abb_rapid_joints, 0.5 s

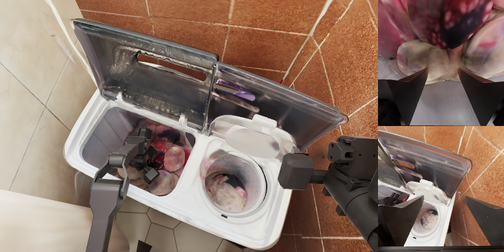R joints 0 69 74 -44 1 1, 352 -235 288, 77 -1 -63, -2 -100 0, 86. L joints -2 175 120 -44 -12 36, 433 250 -265, -15 21 -97, -64 -77 -7, 59. Camera 201 14 708, 43 2 -90, 4 -100 0
T_ROB_R: MoveAbsJ [-0.4,69.5,74.1,-44.0,0.8,0.7], vmax, fine, tool0;
T_ROB_R: g_MoveTo 85.7;
T_ROB_L: MoveAbsJ [-2.5,175.2,119.9,-44.0,-12.0,36.0], vmax, fine, tool0;
T_ROB_L: g_MoveTo 59.2;

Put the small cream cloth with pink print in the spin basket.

T_ROB_R: g_MoveTo 86.0;
T_ROB_L: MoveAbsJ [-2.3,176.2,119.8,-42.5,-12.1,36.1], vmax, fine, tool0;
T_ROB_L: g_MoveTo 58.9;
